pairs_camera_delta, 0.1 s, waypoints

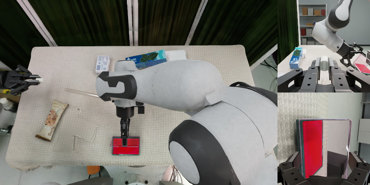R -57 199 784, -1 97 23, 0 23 -97, 77. L -413 -50 728, 100 0 0, 0 93 -38, 13. Camera 859, 1 -37 -93

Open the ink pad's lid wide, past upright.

R: position x=-1 y=+0 z=+0 rotation rx=-0.1 ry=-0.1 rz=+0.1 grip=+8 | L: position x=+0 y=+0 z=+0 rotation rx=-0.1 ry=+0.3 rz=+0.1 grip=-9
